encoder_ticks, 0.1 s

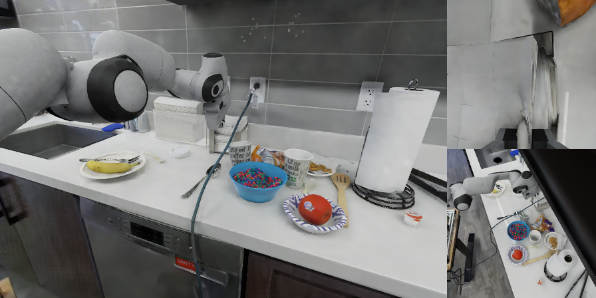R joints 17 64 -7 -43 11 128 124, 841 219 137, 34 14 -93, -87 -33 -36, 11. Camera 137 -371 400, 72 58 -38, 64 -77 1
2241,2780,1973,1561,2170,3502,3462,11

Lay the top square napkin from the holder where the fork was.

2237,2818,1973,1628,2170,3478,3474,9
